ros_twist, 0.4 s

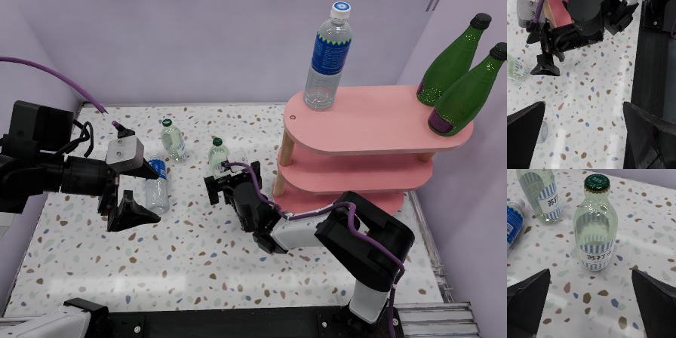R 362 7 126, 92 36 -16, 36 -93 1, 86. L 188 126 341, 15 -85 -51, -98 -17 1, 86. Camera -84 -36 838, 55 -3 -84, -4 -100 2

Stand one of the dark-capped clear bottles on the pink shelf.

right_twist: {linear: {x: 0.146, y: 0.039, z: -0.111}, angular: {x: -0.07, y: 0.06, z: -0.03}}
right_gripper: {position: 0.086}
left_twist: {linear: {x: 0.000, y: 0.000, z: 0.000}, angular: {x: 0.00, y: 0.00, z: 0.00}}
left_gripper: {position: 0.086}
